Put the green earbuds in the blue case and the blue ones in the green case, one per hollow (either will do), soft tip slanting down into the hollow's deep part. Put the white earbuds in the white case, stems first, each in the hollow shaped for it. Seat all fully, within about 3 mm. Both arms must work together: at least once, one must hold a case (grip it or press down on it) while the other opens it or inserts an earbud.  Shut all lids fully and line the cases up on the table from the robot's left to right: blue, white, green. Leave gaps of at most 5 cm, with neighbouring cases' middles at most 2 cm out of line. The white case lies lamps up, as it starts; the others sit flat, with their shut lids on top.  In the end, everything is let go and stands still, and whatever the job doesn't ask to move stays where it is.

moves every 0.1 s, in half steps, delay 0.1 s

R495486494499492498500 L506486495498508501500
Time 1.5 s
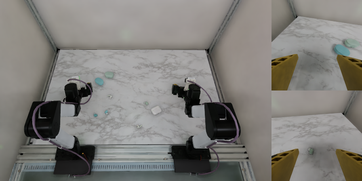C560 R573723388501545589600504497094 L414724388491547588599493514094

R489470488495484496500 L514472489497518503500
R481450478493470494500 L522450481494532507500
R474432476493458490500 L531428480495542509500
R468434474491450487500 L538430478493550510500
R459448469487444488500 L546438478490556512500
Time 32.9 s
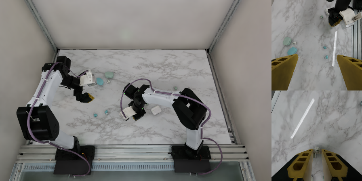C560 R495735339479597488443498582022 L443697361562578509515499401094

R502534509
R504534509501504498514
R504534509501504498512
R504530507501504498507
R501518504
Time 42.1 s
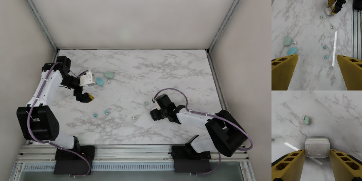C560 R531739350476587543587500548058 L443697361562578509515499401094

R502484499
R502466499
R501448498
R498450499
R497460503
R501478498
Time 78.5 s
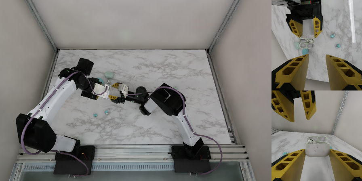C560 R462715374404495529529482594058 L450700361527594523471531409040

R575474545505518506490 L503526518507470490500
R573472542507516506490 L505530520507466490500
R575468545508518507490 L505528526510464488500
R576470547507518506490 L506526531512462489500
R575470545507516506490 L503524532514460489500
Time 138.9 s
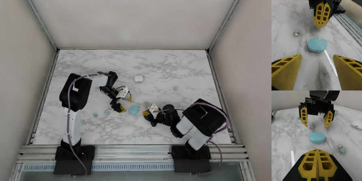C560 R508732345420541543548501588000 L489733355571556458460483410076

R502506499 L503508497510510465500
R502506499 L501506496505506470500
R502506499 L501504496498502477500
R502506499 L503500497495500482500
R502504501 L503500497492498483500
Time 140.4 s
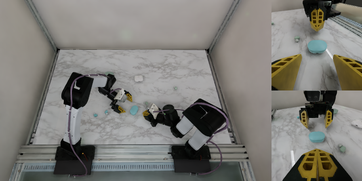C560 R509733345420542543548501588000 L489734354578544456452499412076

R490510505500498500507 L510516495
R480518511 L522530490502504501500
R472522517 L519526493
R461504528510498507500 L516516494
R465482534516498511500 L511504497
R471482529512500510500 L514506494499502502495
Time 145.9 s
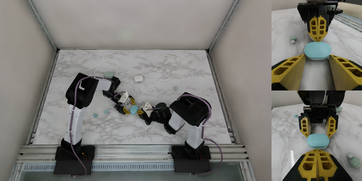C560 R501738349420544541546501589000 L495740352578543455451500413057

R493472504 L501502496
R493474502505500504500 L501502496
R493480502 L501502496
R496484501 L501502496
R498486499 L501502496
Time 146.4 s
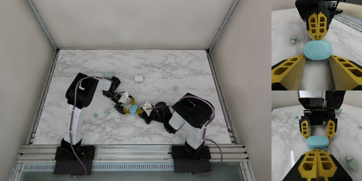C560 R500736349420543541546501589000 L495740353578543455451500413057

R498486499 L501502496
R498488499 L501502496
R501496498 L501502496
R505504497 L501502496
R507510498 L501502496
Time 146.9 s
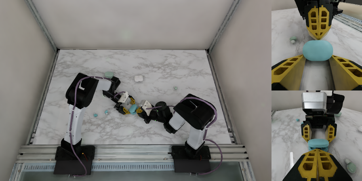C560 R499733349418540541545500589000 L495740352578543455451500413057

R507508498
R507508498
R505508497
R505506497
R505504497
R503504497
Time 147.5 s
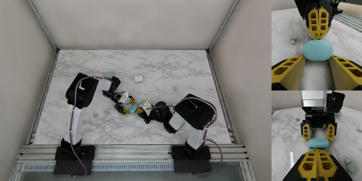C560 R500734349419541542546500589000 L495740352578543455451500413057

R502504499
R500500500
R498496501
R495494503
R491490504
R491492504
R490492505
R488490507
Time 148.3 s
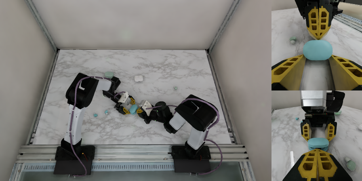C560 R500734349420543542546500589000 L495740352578543455451500413057

R485488508
R483484510
R482480513
R480480513
R480480513
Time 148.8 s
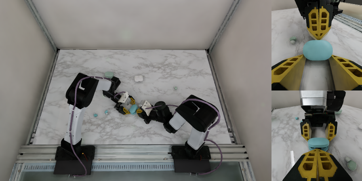C560 R500734349420544542546501589000 L495740352578543455451500413057

R480482511
R482484511
R484484512
R486486511
R487486509
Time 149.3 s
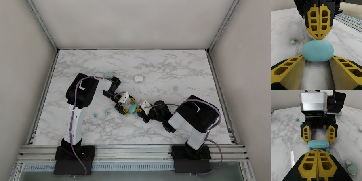C560 R498733350420543541546501589000 L495740352578543455450500413057

R487486509
R487486509
R490486507
R493492504
R498496501
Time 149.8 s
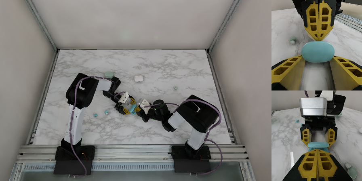C560 R497732351419542541546500589000 L495740352578543455450500413057

hold
hold
hold
R502500501 L498502499499500502521
R504500499 L498502499499500502521
L498502499499500502512
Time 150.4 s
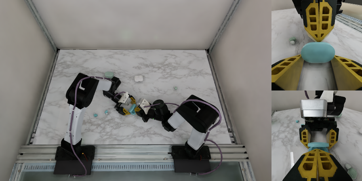C560 R497732351419542541546500589000 L495740352578543455450500413064

L498502501
R499500502 L498502501
R497500503
R492498506 L490496505
R490498507 L480488511
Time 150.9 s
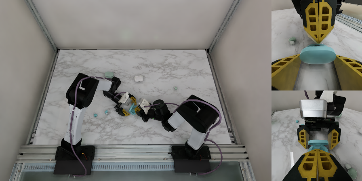C560 R497732351419542541546500589000 L495740352578543455450500413076

R488500507 L475480516
R488504505 L468474518
R489508503 L465466521
R489512503 L463460527
R494516498495500494500 L464454529
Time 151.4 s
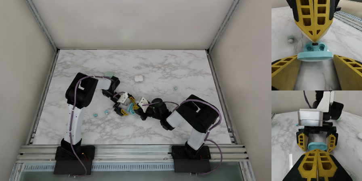C560 R494728353418539542546499589000 L492740352575547454448500415076

R499520498495500494500 L469448528496496493500
R510516493493500494500 L474442526495496490500
R518508489493500494500 L478436525494494486500
R523502484495500494500 L489438522492494483500
R527496485 L497444518492494483500
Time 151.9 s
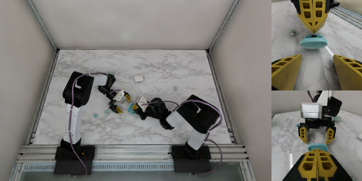C560 R493727353418539542546499589000 L485738355572552454447498415076

R530508482493500494500 L506446516492492483500
R526520483492500491500 L508450515492492483500
R526524483492500491500 L508452517493492481500
R527522485492500491500 L508452517493490481500
R530516484493500494500 L508454515493490481500
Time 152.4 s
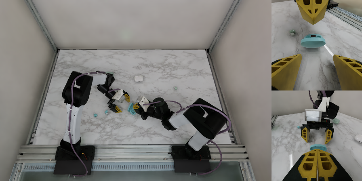C560 R495724352418538543546499589000 L484737355571552453446498416076

R529514486493500494500 L510460509492492483500
R525518486493498494500 L515466506494494484500
R520524487492498493500 L513472504496496486500
R518528487492498493500 L510482501496496491500
R517526486493498494500 L506488502
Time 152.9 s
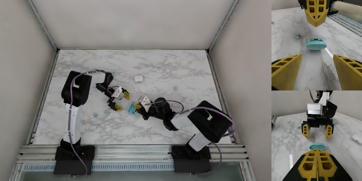C560 R497722351419538544547499588000 L485733357576546454449498414076

R515524486493498494500 L504494501
R514522487493498494500
R511518491495498494500
R508510494
R503506497
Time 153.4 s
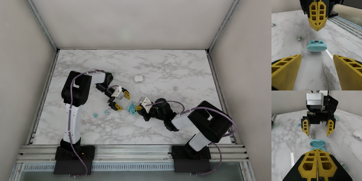C560 R499725350419541542547500588000 L485732357577544454449499414076

hold
hold
hold
R507502506501490498539
R512504510502484494539
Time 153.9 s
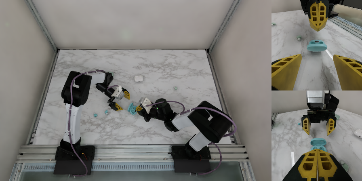C560 R499726349419542541546501589008 L485732357577544454450498414076

R520506518500470492522
R515502519501458488500
R514498523503450488500
R516508511500444485500
R519522499495440482500 L498504499
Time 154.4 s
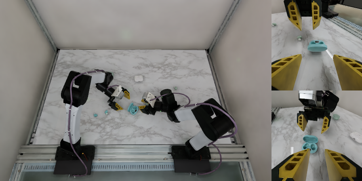C560 R505725356417545533535497593038 L485731357577544454450499414076

R523534492491440481500 L498504499
R526538489487440480500 L498504499
R530538484487440482500 L499504498
R532536482485440481500 L499504498
R535534479482440482500
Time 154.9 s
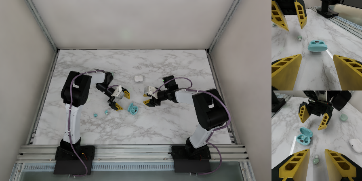C560 R510726365417555507502490599038 L485731357578544455450499414076

R534532475482444482500
R534528468480448484500
R528524460479460488500
R526522462479466488500
R525522466479472488500
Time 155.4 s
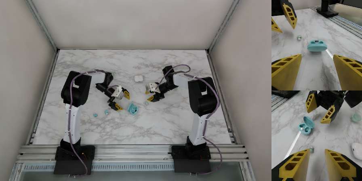C560 R515729369423562487475489596038 L485732357577544454450499414076

R524522474479474488500
R520520475480482490500
R520520473479482488500
R520518475479482488500
R516518480478484489500
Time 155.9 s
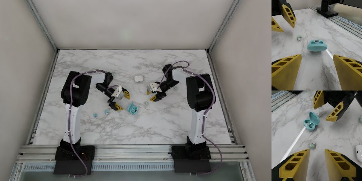C560 R518730369428565477461490592038 L485732357577544454450499414076

R517518476478488489500
R517518472478490489500
R514516473478492491500
R510516474478494491500
R508516473477496493500
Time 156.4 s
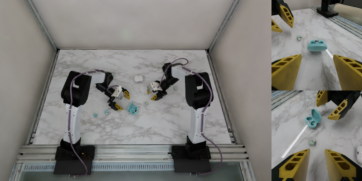C560 R519730370432568472454491588038 L485732357577544454450499414076

R508516473477498493500
R507514475479500494500
R507512477481500494500
R506504481485500496500
R504500487490500497500
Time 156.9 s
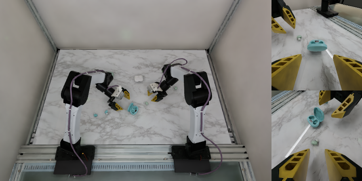C560 R520732368434567467453496588038 L485732357577544454450499414076

R502498492
R501500496
hold
hold
hold
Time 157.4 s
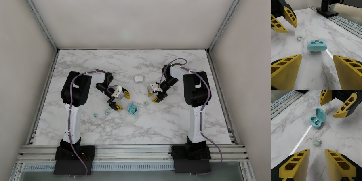C560 R520732366435567464453501588038 L485732357577544454450499414076

R496506499500508500500
R493514496500516500500
R490520493500522500500
R485516500506528502500
R480500513513528504500
R475490522519528508500
R467490526518522509495
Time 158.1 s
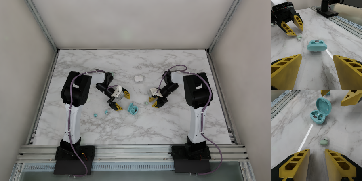C560 R522739361434568467464509593038 L485732357577544454450499414076

R460494522516516509495
R459498519514510508494
R459502511514506508494
R468500509513504506495
R476500505512502503500
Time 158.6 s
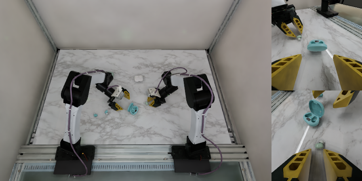C560 R518740363429566475471505596030 L485732357577544454450499414076

R482500505510500501500
R484500504510500501500
R486500504508500500500
R486500504508500500500
R489500503508500500500
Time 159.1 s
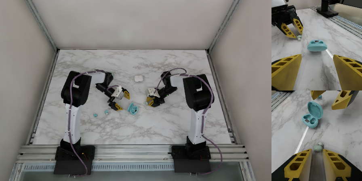C560 R517740363429566476472504596029 L485732357577544454450499414076

R493500504508500500500
R498500506506500500495
R498498506504500499495
R501498502502500499494
R502498501501500498494
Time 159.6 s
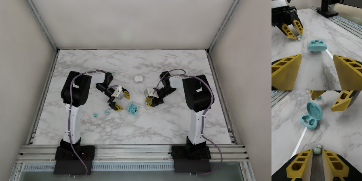C560 R515740364428566478472501596024 L485732357577544454450499414076

R502498501500500500494
R502498499498500499494
R502498499498500499494
R502498499498500499495
R503498497498500499507
